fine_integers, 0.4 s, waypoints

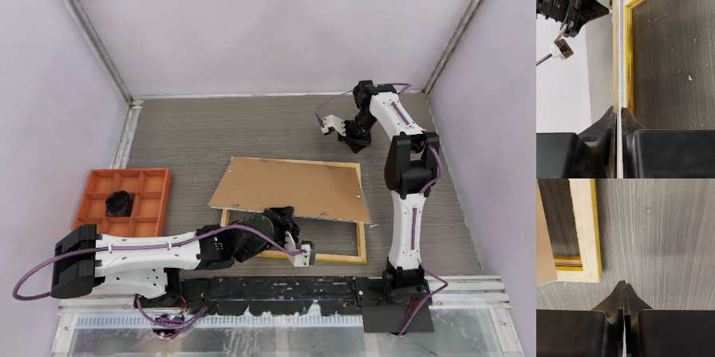R 444 -251 60, -1 25 -97, 100 -5 -2, 0. L 165 -26 193, 53 -76 -39, -53 7 -85, 6. Camera -172 15 954, 50 2 -87, -1 -100 -2
44366,-25126,5950,-21384,-20209,-2505,0,16457,-2581,19290,-12288,22110,-16697,558

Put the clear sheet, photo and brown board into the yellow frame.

44363,-25126,5949,-21384,-20208,-2504,0,16302,-2540,19307,-12370,22127,-16621,44
